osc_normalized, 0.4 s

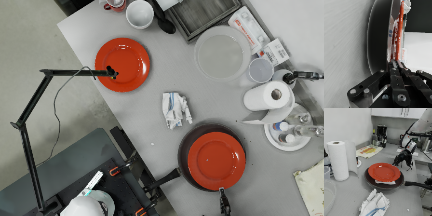R 465 -256 72, 42 86 -28, 13 25 96, 1. Camera 411 138 1473, 3 4 -100, 83 -56 0

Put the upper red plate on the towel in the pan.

[0.001, -0.003, 0.007, 0.014, -0.004, 0.003, 0.63]
